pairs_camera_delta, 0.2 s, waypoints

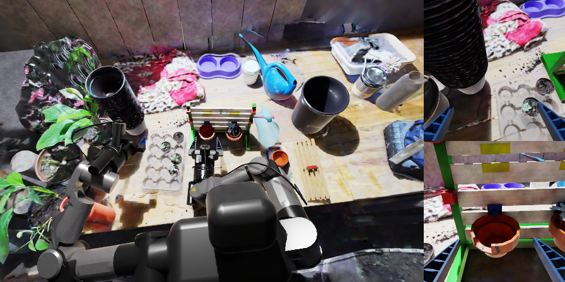R -25 -6 1122, 3 -83 56, 100 3 -2, 96. L -334 -16 992, 11 -50 86, 99 12 -5, 101. Camera 1137, -2 -39 -92

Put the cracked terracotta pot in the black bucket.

R: position x=+0 y=-7 z=+6 rotation rx=-0.1 ry=+0.0 rz=+0.0 grip=+1 | L: position x=+0 y=+0 z=+0 rotation rx=-0.1 ry=+0.0 rz=+0.0
